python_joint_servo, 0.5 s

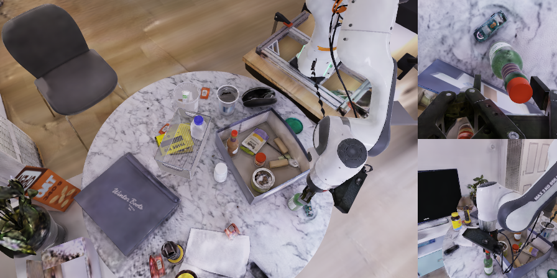R joints 25 31 10 -108 -8 138 119, 522 357 153, -1 0 -100, 99 17 -1, 61. Camera 953 323 1073, -31 -34 -89, -73 68 0
arm.servo_j([0.436, 0.543, 0.171, -1.881, -0.144, 2.408, 2.084])
arm.gripper.move(0.061)

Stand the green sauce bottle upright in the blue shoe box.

arm.servo_j([0.443, 0.553, 0.164, -1.865, -0.151, 2.413, 2.097])
arm.gripper.move(0.060)
